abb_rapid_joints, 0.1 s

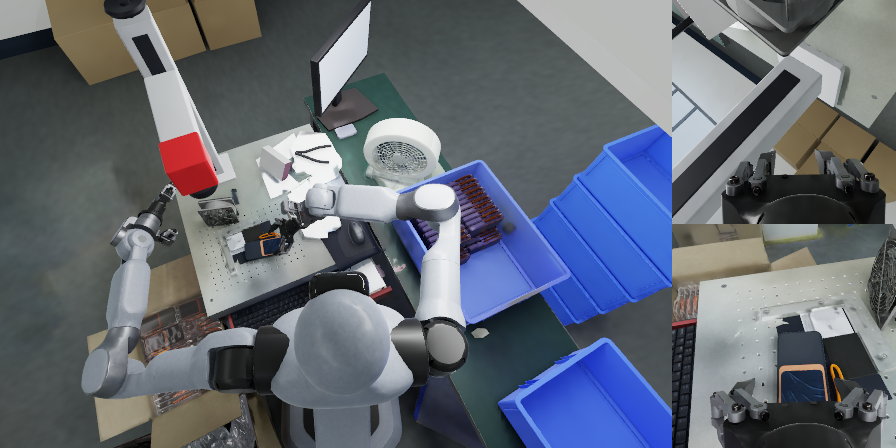R joints -152 -78 101 81 67 -24 -35, 432 218 60, -11 65 -75, 99 16 0, 90. L joints 64 -22 -33 -83 69 -18 1, 633 545 176, 94 -9 -32, -16 72 -67, 45. Camera -107 8 1214, 46 -2 -89, -6 -100 -1
T_ROB_R: MoveAbsJ [-152.5,-78.4,101.1,80.5,66.7,-23.5,-34.9], vmax, fine, tool0;
T_ROB_R: g_MoveTo 89.8;
T_ROB_L: MoveAbsJ [63.5,-22.2,-32.6,-83.2,68.9,-18.4,0.7], vmax, fine, tool0;
T_ROB_L: g_MoveTo 45.2;

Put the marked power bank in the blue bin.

T_ROB_R: MoveAbsJ [-152.2,-80.3,100.2,78.7,67.6,-23.1,-34.6], vmax, fine, tool0;
T_ROB_L: MoveAbsJ [60.9,-21.6,-30.6,-83.0,69.9,-19.1,2.3], vmax, fine, tool0;
T_ROB_L: g_MoveTo 44.3;
